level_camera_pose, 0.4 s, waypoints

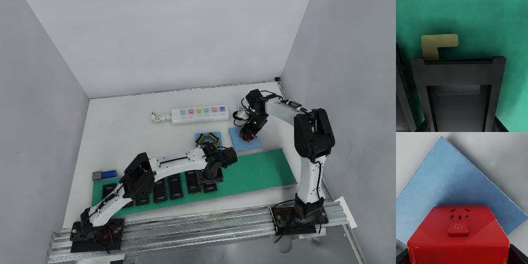R 226 907 583, -12 99 7, 63 2 78, 87. L 23 923 346, -2 100 -1, 98 2 18, 57. Camera 967, -2 84 55, 100 3 0
R557727396488599507563502578087 L506731336498600499598502518057

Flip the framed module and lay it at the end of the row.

R555727397487599509562501578087 L507732337499600500598501518041
